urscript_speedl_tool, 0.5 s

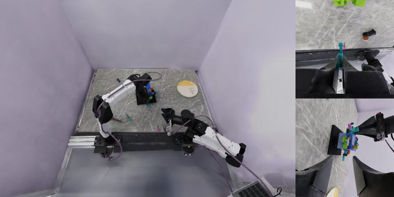R 118 748 347, -88 33 36, -20 -91 35, 46. L 8 755 432, 26 96 8, 93 -28 25, 7. Camera 937, 1 85 53, 100 -2 0

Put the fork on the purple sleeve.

speedl(in_tool([0.035, -0.001, 0.070, -0.11, 0.20, -0.58]), a=5) # right
rq_move(119) # right
speedl(in_tool([0.001, 0.002, 0.000, 0.00, 0.00, 0.00]), a=5) # left
rq_move(255) # left
